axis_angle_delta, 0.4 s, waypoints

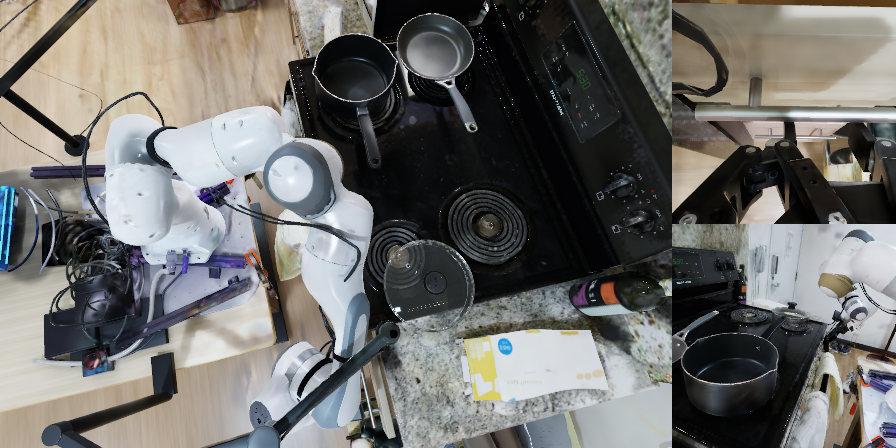R 317 -485 -95, 59 -2 -81, -1 -100 2, 44. Camera 287 -370 961, 7 28 -96, 97 -25 0

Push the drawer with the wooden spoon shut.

position: 4.9 -0.1 0.6; rotation: 0.29 -0.96 -0.07 3.9; gripper: 4.4
